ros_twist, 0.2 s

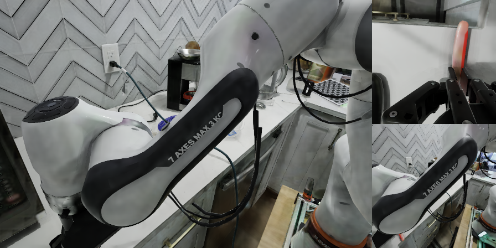R 445 414 15, 0 0 -100, 8 100 0, 13. Camera 162 513 496, 47 -71 -52, -81 -58 7

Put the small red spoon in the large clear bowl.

twist: {linear: {x: 0.002, y: -0.016, z: 0.230}, angular: {x: 0.00, y: 0.00, z: 0.00}}
gripper: {position: 0.000}
